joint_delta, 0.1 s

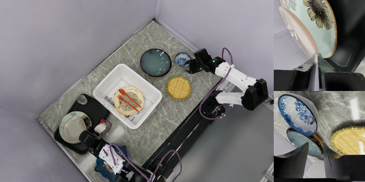R joints -12 69 44 -40 7 107, 286 -356 105, 39 -20 -90, -77 46 -44, 36. L joints 12 105 59 0 5 93, 465 423 68, 70 5 -71, -71 -8 -70, 5. Camera 188 232 1119, 21 -22 -95, -72 -69 0

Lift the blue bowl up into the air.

R492518494490511508501 L500541471589503512495
